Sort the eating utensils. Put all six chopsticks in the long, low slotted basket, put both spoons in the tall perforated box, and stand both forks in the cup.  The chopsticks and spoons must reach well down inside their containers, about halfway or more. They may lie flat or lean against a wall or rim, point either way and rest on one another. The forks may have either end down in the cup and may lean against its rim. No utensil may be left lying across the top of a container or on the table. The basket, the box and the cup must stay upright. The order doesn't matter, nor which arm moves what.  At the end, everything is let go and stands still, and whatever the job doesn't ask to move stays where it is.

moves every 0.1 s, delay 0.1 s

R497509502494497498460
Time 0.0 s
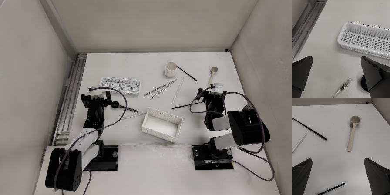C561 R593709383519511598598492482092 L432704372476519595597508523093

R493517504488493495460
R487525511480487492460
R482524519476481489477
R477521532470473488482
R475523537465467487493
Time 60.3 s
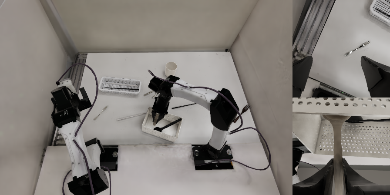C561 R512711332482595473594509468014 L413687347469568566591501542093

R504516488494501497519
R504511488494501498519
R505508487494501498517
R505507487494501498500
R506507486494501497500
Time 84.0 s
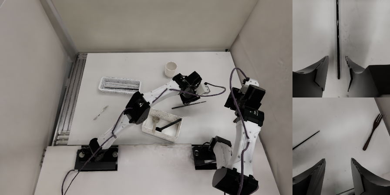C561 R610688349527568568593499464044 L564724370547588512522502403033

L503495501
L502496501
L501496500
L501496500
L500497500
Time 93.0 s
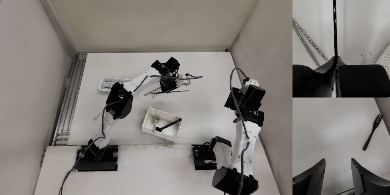C561 R610688349527568568593499464044 L531712381542591509510505401005

L413502512493518504496
L414500510493519502496
L416499509492518499496
L417498508491518497496
L419500508491517495496
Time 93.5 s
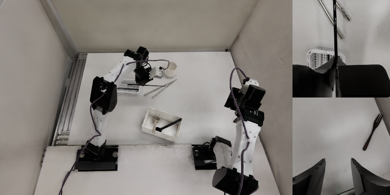C561 R610688349527568568593499464044 L492711393540592500498501400005

L421499510493516493496
L428509516495514491496
L433525519494511491496
L452548515492507493496
L469561512492504495496
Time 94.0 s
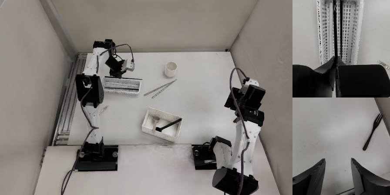C561 R610688349527568568593499464044 L458710404546589500494503400005

L491562500490504496496
L505559493490505496496
L508551487489504497496
L508544485489504497496
L508532487491503497519
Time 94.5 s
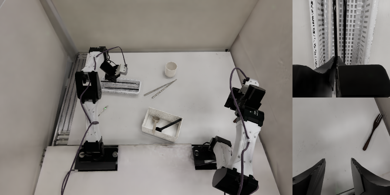C561 R610688349527568568593499464044 L453725405547588494493497400005

L507526489492503497519
L507525488492503498516
L507524488491503498500
L508523487491503498500
L507522487491503498500
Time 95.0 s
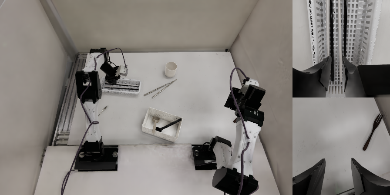C561 R610688349527568568593499464044 L454727406547588495493498400023

L506519488492502498500
L506510490494502498500
L505502492496501499500
L503498494
L501498497
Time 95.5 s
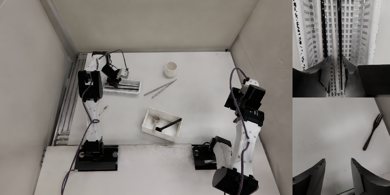C561 R610688349527568568593499464044 L455732403549586488490491401023

hold
L498499500
L499499501
L499499502
L499499502
L499499502
L499499502
L499499502
L499499502
L499499502
L499492497499500500500
L499485493497500500500
L499469492496499501500
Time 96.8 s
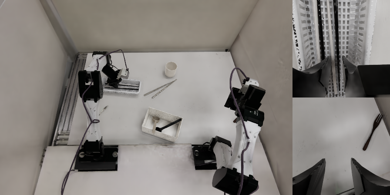C561 R610688349527568568593499464044 L456732401549586485490488401023

L499456494497499501500
L508454500499493504500
L515459503500486508500
L537467502500478512508
L556466503502474515508
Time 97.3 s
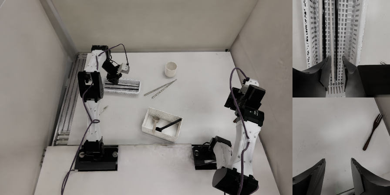C561 R610688349527568568593499464044 L458722402548587486497485401024

L574465505507471514506
L581468505510468512500
L582474507512465507500
L581481509512463503500
L575491511512466498500
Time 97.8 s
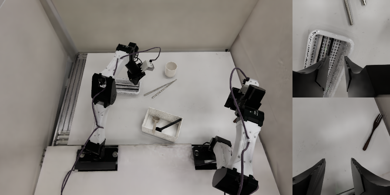C561 R610688349527568568593499464044 L490714398538593498524488404030

L571496513513470495500
L554507513512477494500
L540513512511484495500
L520516512509489497500
L507513511508493499500
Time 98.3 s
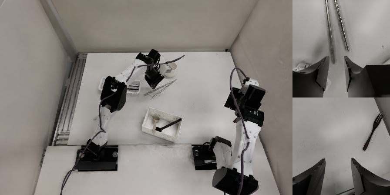C561 R610688349527568568593499464044 L514720394538592510545491411030

L502504514508495499500
L501497514508497499500
L502491516509497499500
L502491514508497499500
L502491514508497499500
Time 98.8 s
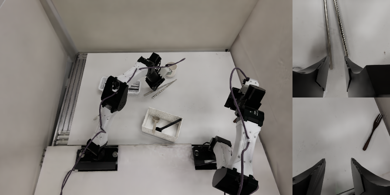C561 R610688349527568568593499464044 L515724394537592511548491413030

L501491514508498499500
L501491512507498499500
L500492508505499499500
L500492504504499499500
L500493502
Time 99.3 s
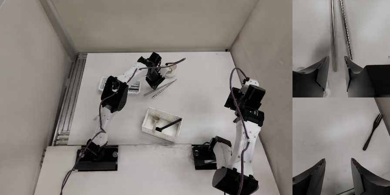C561 R610688349527568568593499464044 L515724397537591516549495413030

L501494501
L501497501
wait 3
L502506503501500499500
L504511506503500497500
L502525504502500498500
